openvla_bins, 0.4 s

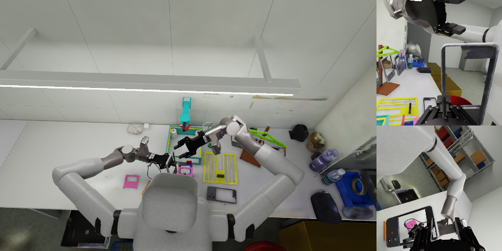R -41 118 916, -89 45 -7, -41 -85 -33, 43. L -71 194 1043, 94 18 -28, -33 66 -68, 6. Camera 1235, 1 -57 -82

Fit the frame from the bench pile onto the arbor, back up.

128 128 128 128 128 128 157 143 122 114 95 143 100 0
